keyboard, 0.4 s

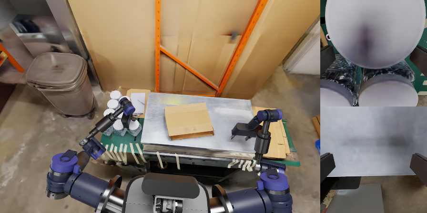R 556 1120 461, 1 100 0, 99 -1 -11, 90. L -215 1247 630, 0 100 0, -17 0 -99, 90. Camera 1360, 2 85 53, 100 -2 0

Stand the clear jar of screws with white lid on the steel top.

L> d3 f2 s1 x1
